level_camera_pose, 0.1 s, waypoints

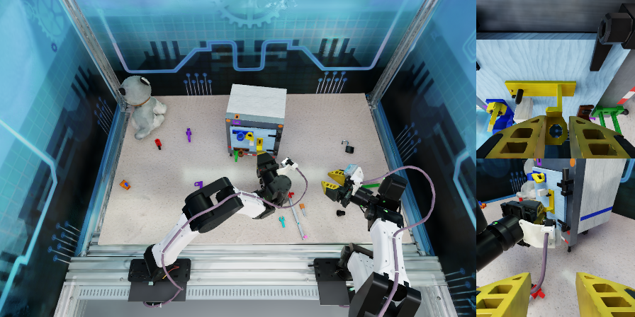R 275 798 394, -75 21 63, 65 1 76, 33. L 65 849 520, -33 1 94, 2 100 0, 17. Camera 984, -1 86 51, 100 1 0
R569700349425521563565501576033 L516712380467501594502600500017

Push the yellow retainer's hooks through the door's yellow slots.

R569700349426521564565500576033 L516711380467500595502600500000
